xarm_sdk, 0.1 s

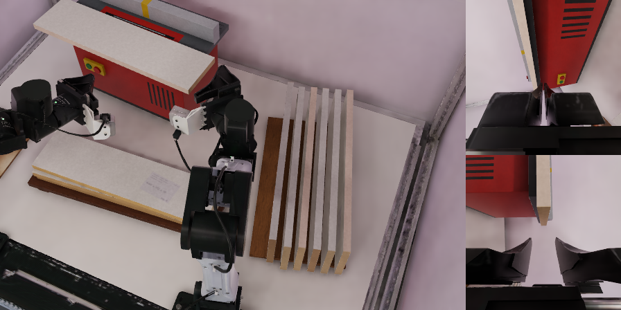R 435 -164 239, 72 69 0, 0 0 100, 48. L 357 116 222, 92 -33 -22, -21 7 -98, 0. Camera -309 -439 1073, 55 18 -82, 31 -95 0
right.set_servo_cartesian([434.7, -164.4, 238.6, 90.0, 0.0, 134.0])
right.set_gripper_position(496)
left.set_servo_cartesian([357.3, 116.2, 222.1, -102.6, -0.2, -109.6])
left.set_gripper_position(0)

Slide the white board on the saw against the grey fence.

right.set_servo_cartesian([434.7, -164.4, 238.5, 90.0, -0.2, 134.0])
right.set_gripper_position(486)
left.set_servo_cartesian([378.5, 104.7, 249.4, -98.6, -1.9, -113.7])
